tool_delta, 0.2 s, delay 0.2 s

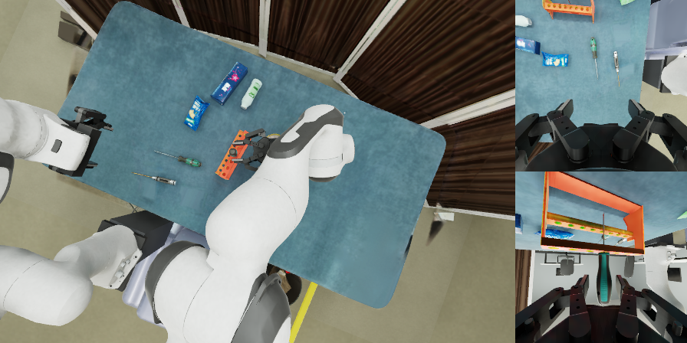R -53 736 96, -95 31 1, -2 -2 -100, 42. L -368 565 88, 1 100 3, -40 3 -92, 85. Camera 888, 1 100 5, 100 -1 0

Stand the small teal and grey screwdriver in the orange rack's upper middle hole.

R496502501500499500499
